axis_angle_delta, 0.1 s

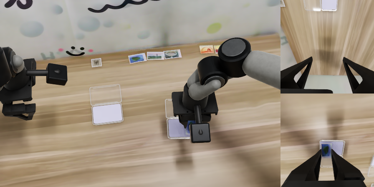R 392 -115 36, -15 -1 -99, 10 99 -2, 28. L 468 274 115, 0 -1 -100, -100 -1 0, 89. Camera 25 66 830, 51 -7 -86, -14 -99 0

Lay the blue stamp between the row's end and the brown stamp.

right position: 0.3 0.2 0.8; rotation: -0.18 -0.89 -0.43 0.5; gripper: 2.6
left position: 0.0 0.0 0.0; gripper: 9.0
